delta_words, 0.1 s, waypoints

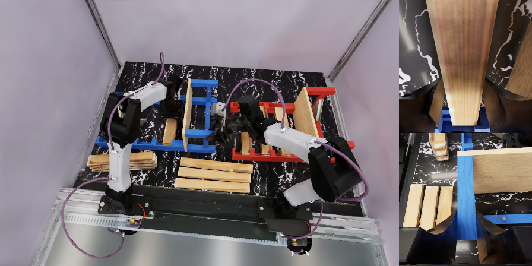R 28 755 436, -93 37 7, 8 2 100, 24. L -140 876 574, 2 98 18, 100 0 -9, 51. Camera 899, -1 86 51, 100 1 0

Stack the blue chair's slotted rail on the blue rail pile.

R right 1 down 2 near 2 tipaway 0 close 24 L left 67 away 4 ccw 1 tipleft 9 close 40
